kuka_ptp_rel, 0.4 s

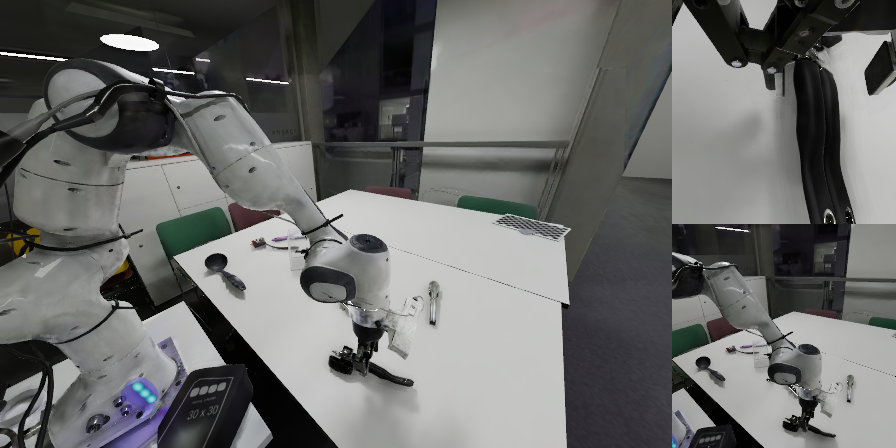R joints -30 29 -12 -125 15 153 -157, 404 -380 43, 1 0 -100, 97 24 1, 64. Camera 107 -589 586, 65 64 -41, 68 -73 -6

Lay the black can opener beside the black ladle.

PTP_REL {A1 -4.81, A2 1.82, A3 4.57, A4 0.48, A5 -3.75, A6 1.97, A7 2.58}
GRIP(64.8)
